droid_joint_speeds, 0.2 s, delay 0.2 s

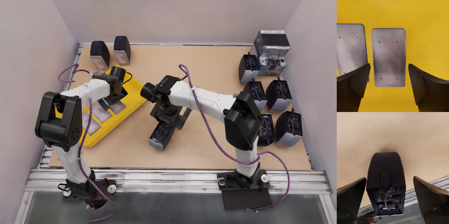R joints 51 111 94 -72 15 85, 232 -24 98, 18 -16 -97, -55 -84 3, 88. L joints -19 110 72 -32 -30 -54, 396 237 33, 43 38 -82, 66 -75 -1, 70. Camera -117 -5 842, 47 -2 -88, -6 -100 -1

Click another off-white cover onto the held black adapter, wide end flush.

[-0.54, 0.52, 0.50, -0.38, -0.78, -0.53, 0.00, 0.00, 0.00, 0.00, 0.00, 0.00, 0.00, 0.21]
